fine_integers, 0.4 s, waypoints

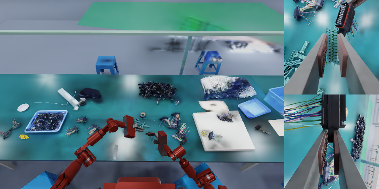R 505 -124 142, 78 25 -58, 58 6 81, 7. L 532 -1 173, 17 -71 -69, -98 -15 -9, 12. Camera -60 -13 1259, 67 1 -74, 1 -100 0
50474,-12376,14197,15389,18675,10591,734,53215,-91,17314,18861,-16940,8974,1245

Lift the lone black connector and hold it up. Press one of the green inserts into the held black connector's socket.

49260,-10517,16305,12161,17548,11150,0,51666,-1133,20223,17140,-17836,9231,0
